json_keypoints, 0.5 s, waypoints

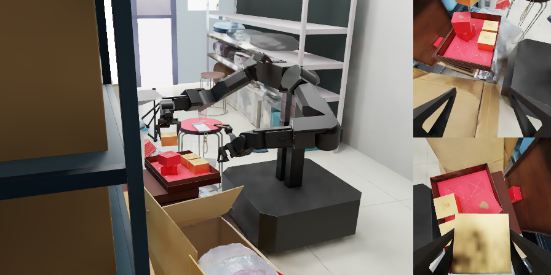R 543 -87 166, 11 57 -81, 98 -21 -1, 80. L 366 247 165, 24 -65 -72, -94 -33 -2, 99. Camera 989 1685 829, -32 -88 -34, -94 34 0
{"right": {"points": [529.7, -155.7, 263.3, 494.6, -76.8, 166.2, 592.0, -97.6, 165.3]}, "left": {"points": [336.7, 325.2, 251.7, 309.5, 228.0, 163.6, 421.9, 267.0, 166.3]}}

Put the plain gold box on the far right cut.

{"right": {"points": [554.2, -206.2, 217.2, 527.1, -124.5, 120.4, 619.7, -154.6, 118.1]}, "left": {"points": [336.9, 325.0, 251.5, 309.4, 227.5, 163.6, 422.5, 266.9, 166.2]}}
